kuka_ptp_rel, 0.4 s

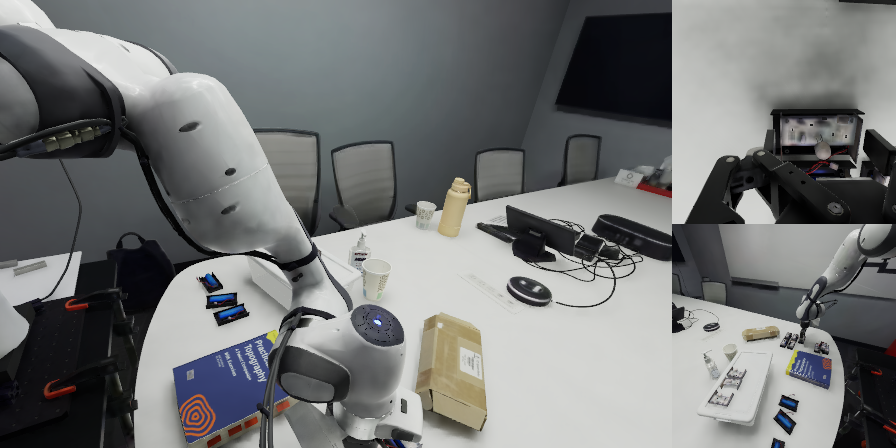R joints -34 60 -2 -95 5 156 -44, 515 -376 30, 0 0 -100, -7 100 0, 82. Camera 293 -611 664, 47 76 -45, 87 -49 8

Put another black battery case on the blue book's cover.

PTP_REL {A1 2.65, A2 -8.68, A3 0.22, A4 -10.11, A5 -1.05, A6 1.18, A7 -2.76}
GRIP(81.3)
